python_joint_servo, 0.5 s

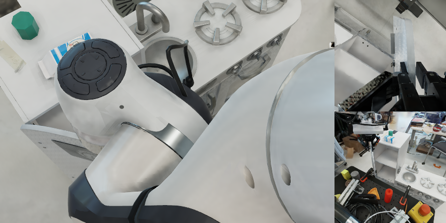R joints 27 8 -2 -143 1 152 -18, 428 202 20, 0 0 -100, -68 74 0, 19. Camera 228 231 760, 29 -17 -94, -51 -86 0
arm.servo_j([0.475, 0.141, -0.035, -2.499, 0.020, 2.657, -0.311])
arm.gripper.move(0.019)

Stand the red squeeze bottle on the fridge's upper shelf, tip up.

arm.servo_j([0.575, 0.091, -0.005, -2.554, -0.009, 2.665, 0.176])
arm.gripper.move(0.020)
